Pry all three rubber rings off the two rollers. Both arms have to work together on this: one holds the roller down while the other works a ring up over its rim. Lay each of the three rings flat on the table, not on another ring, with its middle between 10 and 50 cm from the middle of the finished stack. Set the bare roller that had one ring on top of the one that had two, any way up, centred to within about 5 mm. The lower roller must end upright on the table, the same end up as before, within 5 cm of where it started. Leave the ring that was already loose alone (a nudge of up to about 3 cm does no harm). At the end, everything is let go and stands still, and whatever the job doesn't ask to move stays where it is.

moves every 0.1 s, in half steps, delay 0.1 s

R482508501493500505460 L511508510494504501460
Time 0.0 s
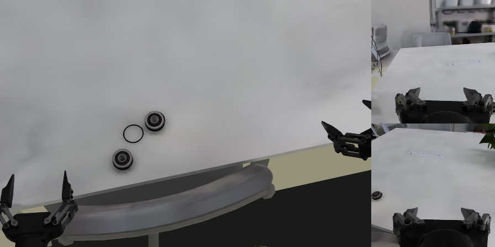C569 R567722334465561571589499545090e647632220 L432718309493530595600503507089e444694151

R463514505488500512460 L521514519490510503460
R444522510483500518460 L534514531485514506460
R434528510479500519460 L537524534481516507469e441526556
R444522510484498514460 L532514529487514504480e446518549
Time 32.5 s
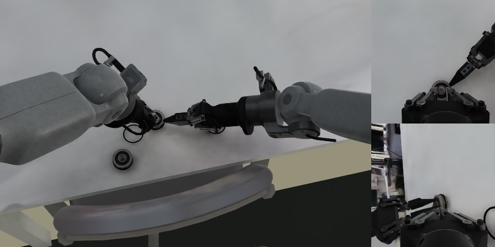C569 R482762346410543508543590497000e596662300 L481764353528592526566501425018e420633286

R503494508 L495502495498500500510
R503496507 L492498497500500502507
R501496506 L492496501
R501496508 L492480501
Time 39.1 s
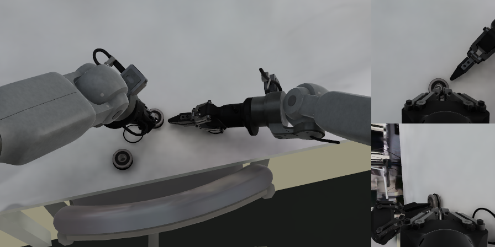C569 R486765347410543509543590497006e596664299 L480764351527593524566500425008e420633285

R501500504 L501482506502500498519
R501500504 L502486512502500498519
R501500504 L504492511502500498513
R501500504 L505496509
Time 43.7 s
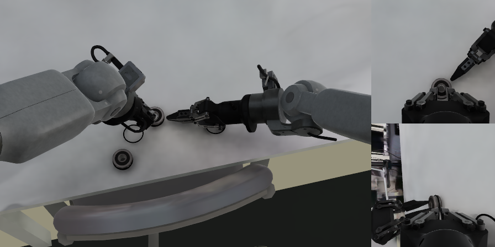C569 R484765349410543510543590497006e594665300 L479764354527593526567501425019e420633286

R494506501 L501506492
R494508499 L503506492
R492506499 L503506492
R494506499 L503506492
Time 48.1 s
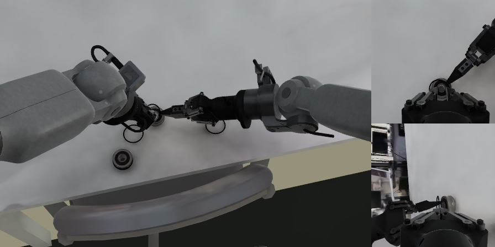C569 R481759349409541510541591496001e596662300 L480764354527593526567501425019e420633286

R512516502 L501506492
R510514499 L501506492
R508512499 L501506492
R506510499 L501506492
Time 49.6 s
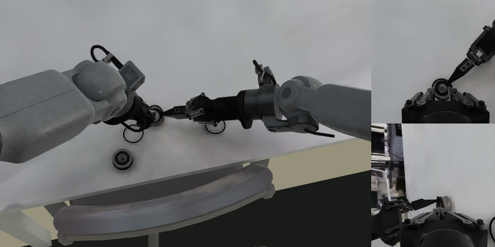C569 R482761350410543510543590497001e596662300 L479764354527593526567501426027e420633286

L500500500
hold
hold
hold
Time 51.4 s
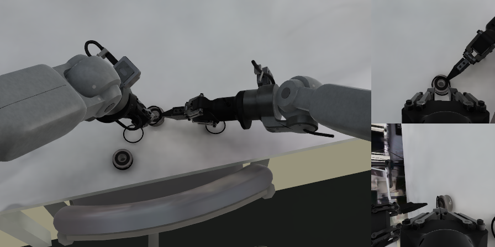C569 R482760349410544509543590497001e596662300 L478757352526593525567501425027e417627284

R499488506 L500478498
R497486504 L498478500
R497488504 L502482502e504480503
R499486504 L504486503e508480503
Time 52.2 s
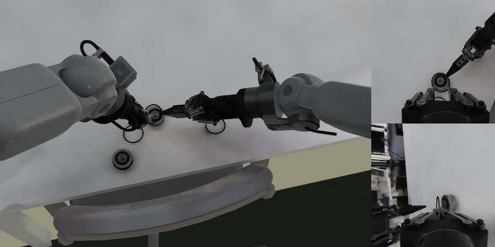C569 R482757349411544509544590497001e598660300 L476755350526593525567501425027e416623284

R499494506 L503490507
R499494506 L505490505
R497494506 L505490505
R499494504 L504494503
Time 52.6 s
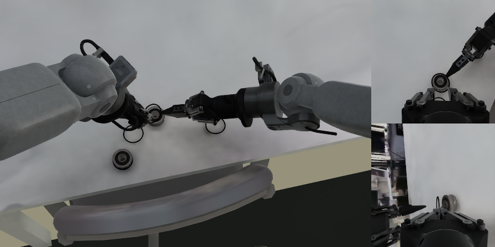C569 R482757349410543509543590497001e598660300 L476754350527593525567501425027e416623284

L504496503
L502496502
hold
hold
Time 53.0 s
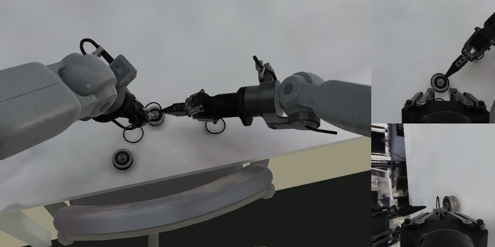C569 R482756350410543510543590497001e598659300 L477753351527593525567501426027e416623284

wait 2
R521496507498504498499
R542492516498508498499
R563494525500510500499 L499500496
R573500527500512500499 L497502493498498500500
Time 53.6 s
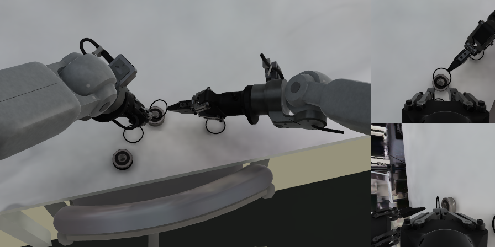C569 R488755352411544513543590494001e602658299 L477753351527593525567501425027e416623284

R575506523500512500499 L495502491498496500500
R551508512500508500499 L495500495
R549518511498508498499 L493502491500496502500
R558522517498510498499 L492500489502494502500e496488497
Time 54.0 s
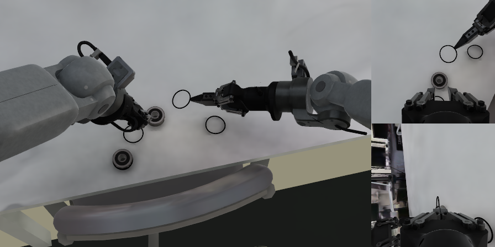C569 R499755357412543519543590492001e607657296 L476754349526593525569500427027e414622283

R574530521500512498499 L490500482500494500500e495486495
R551524512500508500499 L492502487
R542534506498506498499 L488502484500494502500
R542540506498508500499 L485502480500492502500
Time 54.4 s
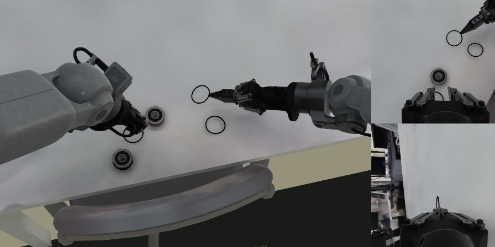C569 R509759361414543525542590489001e609658294 L474753347525593527572500431027e413621282

R532540501498508500500e500526486 L486502474500492500500
R517538494 L485500476500490500500
R505520495498502500514 L488500472500490500500
R501510496498500498513 L488498474500490500500e491486493
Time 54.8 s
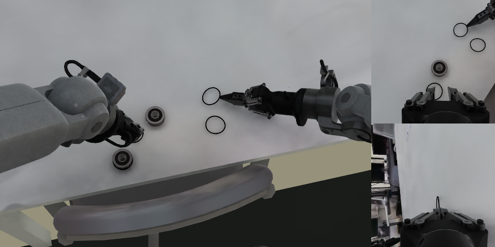C569 R514765362415544528542590487002e609661292 L471753342523593529577501436027e409620280

R503502492500500500510 L488500474500490500500e493484493
R511498492 L483502475500492502500
R517492492 L484502471498490500500
R515486492 L484502473500490500500
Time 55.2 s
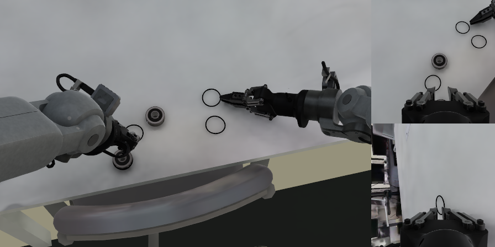C569 R516764361415544529542590487012e610661292 L468753337521593530582500442027e406618278

R487486478500492500495 L484502473500490502500
R461492462500486500495 L486504472500490502500
R445496447498484500500 L487502476500492500500
R437496444498482500500 L487504476498492500500
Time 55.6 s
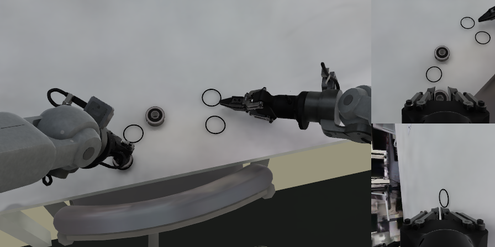C569 R511762355413544523543590489006e611659292 L465753332519593532585500448027e403618275

R448494454500484500500 L488504484500494500500
R448494454500484500500 L490504484500494500500
R445496447500484500500 L487506480500492502500
R448496452500486500500 L489506480500494502500
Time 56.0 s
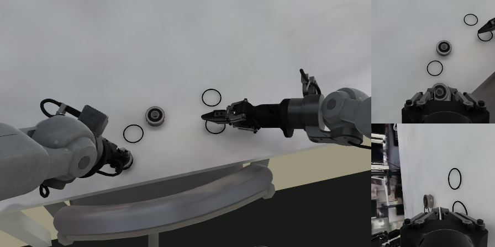C569 R501761345411544514544590494006e609659293 L463754329517593533588501453027e400618273

R448496452500484500500 L491508480498494500500
R444496451500484500500 L489510480498492500500
R446496454500486502500 L489512480500494500500
R446498454500484502500 L492512483500496500500
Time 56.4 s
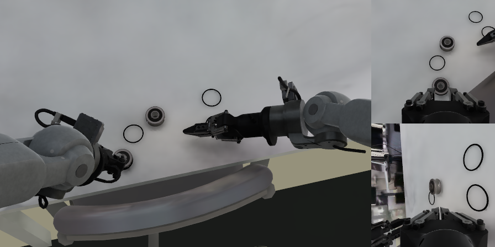C569 R491760337410544505544590498006e606659295 L461755326516593534590500457027e399619272

R450500456500484500500 L492510487
R451498460498486500500 L494508489500496502500
R464500468498490500500 L495508491
R472502474500492500500e477494517 L499508490
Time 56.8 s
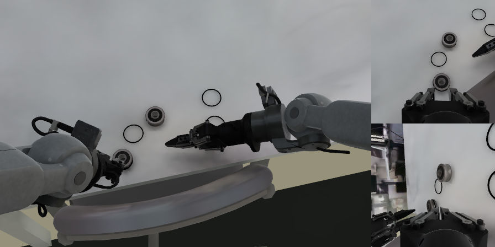C569 R483759330410544498544590502006e602660298 L460756324515593534591501459027e398620271

R475504476500492500500e475492517 L497506493
R475502480500492500500 L497506495
R478502485500494500500 L495506495
R484502487 L497504495
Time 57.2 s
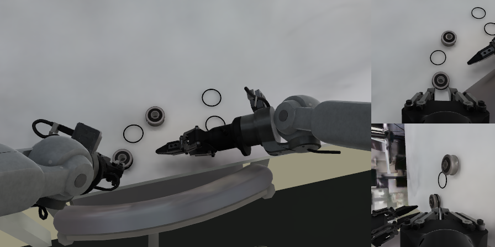C569 R479759327410543494543590504006e599659300 L460756324515593534592500460027e397620271

R491504491 L497504495500498500500
R489502490500496500500 L499504496
R486502488 L497504495
R486504486500494500500
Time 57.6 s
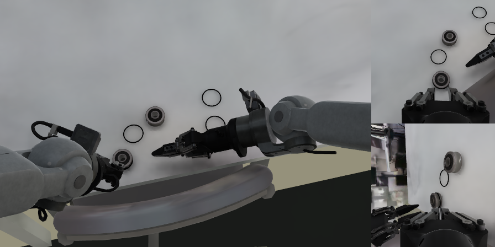C569 R477760326410544493543590504006e597659301 L460756324514593534592500460027e397620270

R489504490e482492512
R495504493e486490510
R498502498
hold
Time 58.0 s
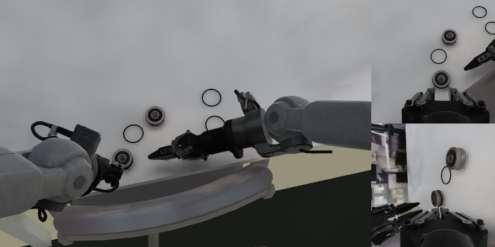C569 R476760324410544491543590505006e595659302 L460756323514593534592500460027e397621271

hold
R498502498
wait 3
R498504500 L509512520
R494506501 L517520533
R494504499 L516514531500500502500
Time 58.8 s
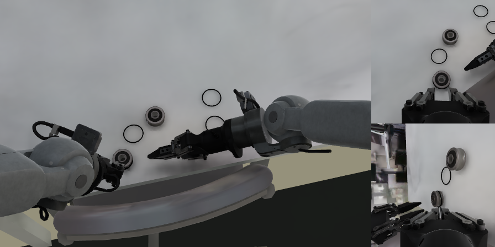C569 R476760325411544491543590505006e595659302 L461759326514593534592500460027e399622272

R494506497 L507514521
R492510499 L506520517
R488512500 L504520511
R488510500e478500509 L505514509
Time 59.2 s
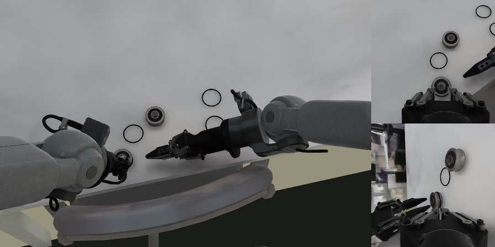C569 R474762325411544491544590505006e593660303 L462763328513593533592501461027e402625275

R488508500e478500509 L503510507
R490510501 L503508507
R488508502 L501508504
R488510502 L501508504e496512497
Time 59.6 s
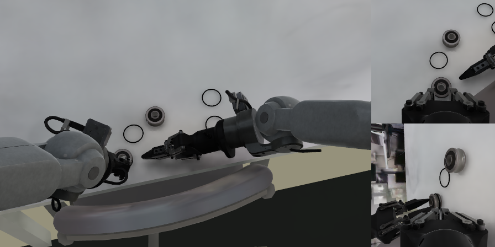C569 R472763326411544491544590505006e589660304 L462764329513593534592501461027e403627275

R490510499 L502506500500502500481
R490508499 L499506496498500500481
R492506499 L499506496498500500484
R494504499 L496506497498500500491
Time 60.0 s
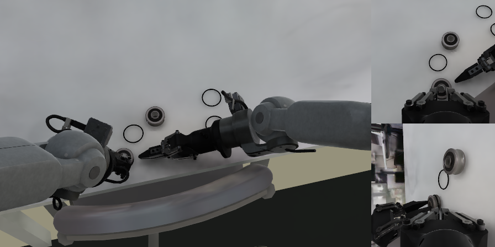C569 R470765326411544491544590506006e587661304 L463764330514593534592501460019e402628275

R498502498 L497508495498500500491
Re491494505 L497510495498500502491
Re491494505 L497508495
L497508495
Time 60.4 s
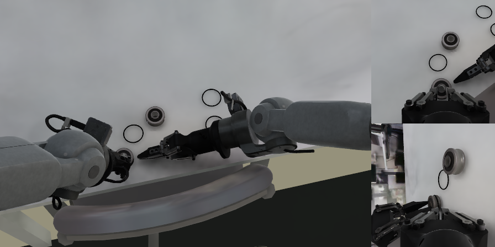C569 R470765326411544491543590505006e587661304 L463764330514593534592501460019e402628275

L497508495
L497508495
L497508495
L497508495
L497508495
L497508495
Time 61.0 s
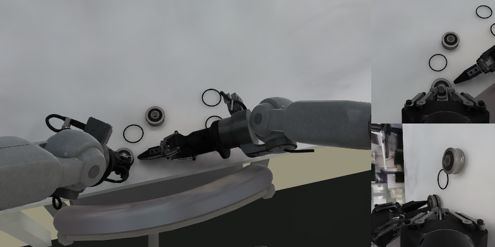C569 R470765326411544491544590505006e586661305 L463764330514593534592501460019e402628275

L497508495
L497508495
L497508495
L497508495
L497508495
R492500501 L497508495
R483502504 L497508495
R484504502 L497508495
R488506500 L497508495
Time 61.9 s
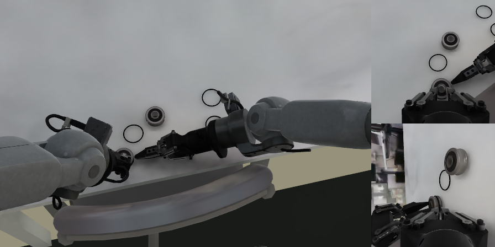C569 R468765326411544491543590506006e585661305 L463764330514593534592501460019e402628275

R492506497 L497508495
R494506497 L497508495
R494504499 L497508495
R492502499 L497508495
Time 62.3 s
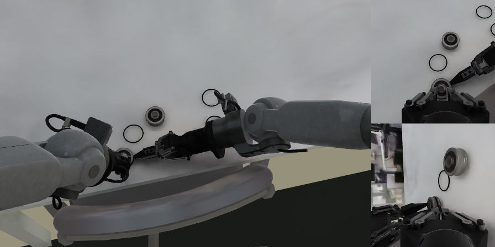C569 R467766326411544491544590505005e583662305 L463764330514593534592501460019e402628275

R492502497500498500494 L497508495
R495500495500498500494 L499508494
R495502495 L499508494
R497502495 L499508494
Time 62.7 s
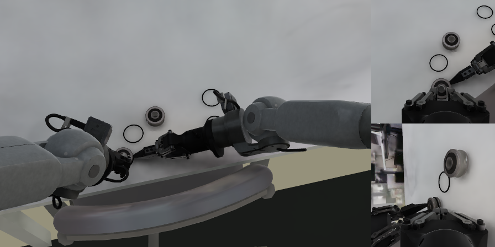C569 R467766327411544491544590506001e584662305 L463764330514593534592501460019e402628275

R495502495 L499508494
R503496496 L499508494
R511490496 L499508494
R510482497 L499508494
R508480499 L499508494
R502482498 L499508494
R494482497 L497508493
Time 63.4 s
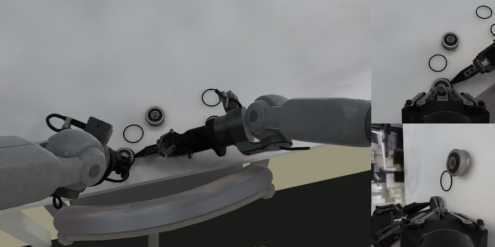C569 R468764326411545491545589506001e585660305 L463764330514593534592501460019e402628275

R490482499 L495508495
R488482498 L495508495
R488480498 L495508495
R488478498 L495508495
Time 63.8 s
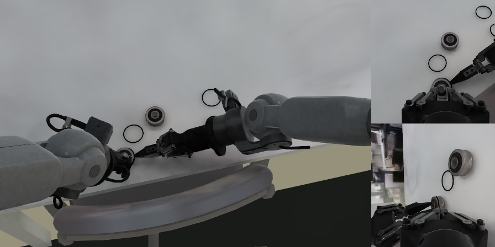C569 R468764326412546491546589506001e585659306 L463764330514593534592501460019e402628275

R488480498 L495508495
R490482499 L495508495
R496492499 L495508495
L495508495
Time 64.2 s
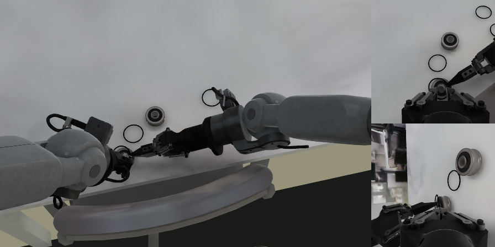C569 R466761326411544491544590506001e586659306 L463764330514593534592501460019e402628275

L495508495
L495508495
L495508495
L495508495
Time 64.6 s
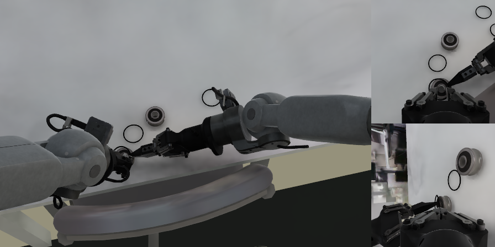C569 R466761326411544490544590506001e586659306 L463764330514593534592501460019e402628275

L495508495
L495508495
L495508495
L495508495
L495508495
L495508495
L495508495
L495508495
R502498500 L495506495500500502514
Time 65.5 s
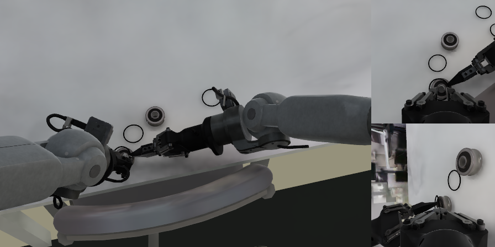C569 R466761326411544491544590506001e586659306 L463764330514593534592501460019e402628275

R506496501 L495504495500500502509
R504496501 L493500495498500502506
L493498495
L495482495
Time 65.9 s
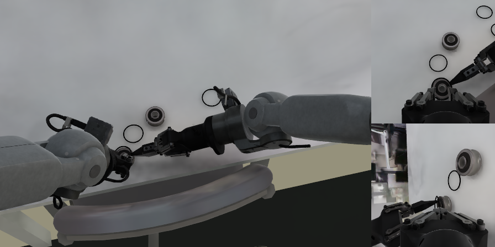C569 R467760326411544491544590506001e586658306 L462764330513593534592501460026e402627275

R500498500 L496466497
L499472504
R498498500 L504474501
R498498498 L505474495
